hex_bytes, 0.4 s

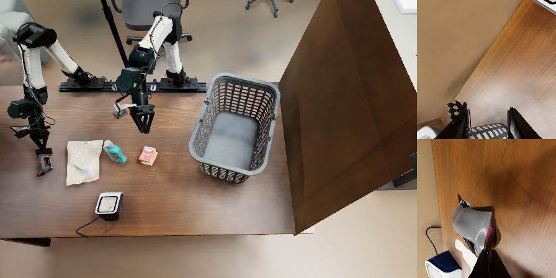R -740 1111 518, 9 62 -78, -8 79 61, 0. L -225 864 477, 6 64 -77, -55 66 51, 33. Camera 1192, 1 89 45, 100 -1 0

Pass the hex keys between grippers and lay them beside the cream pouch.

8088158107F080D815FFF8097EC7FF82C7DD7F2B20
